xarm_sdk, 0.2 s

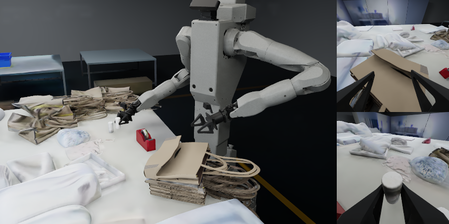R 302 -573 117, 96 6 -27, 7 -100 3, 36. L 436 164 315, 78 -53 -32, -56 -83 -1, 85. Base. Head 0 52. Camera 1721 1011 960, -73 -59 -34, -63 78 0
right.set_servo_cartesian([302.0, -573.0, 117.5, 173.4, -74.3, 10.6])
right.set_gripper_position(336)
left.set_servo_cartesian([436.2, 164.2, 315.1, -177.7, -71.3, -36.6])
left.set_gripper_position(801)
base.move(0.0, 0.0, 0.0)
head.move(0.1, 52.1)

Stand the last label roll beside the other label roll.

right.set_servo_cartesian([249.4, -590.7, 103.0, 176.5, -75.7, 5.4])
right.set_gripper_position(0)
left.set_servo_cartesian([436.2, 164.2, 315.2, -177.6, -71.2, -36.6])
left.set_gripper_position(806)
